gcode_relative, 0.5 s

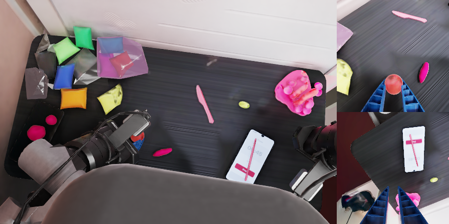R 270 -292 132, 2 4 -100, 44 90 4, 16. L 257 84 36, 45 -38 -81, -64 -76 0, 26. Camera 140 -14 941, 20 3 -98, 16 -99 0

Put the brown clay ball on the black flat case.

T1 G91 G1 X0.0 Y0.0 Z0.0 A0.0 B0.0 C0.0 S17.8
T2 G91 G1 X0.1 Y0.0 Z19.7 A0.0 B0.0 C0.0 S0.0
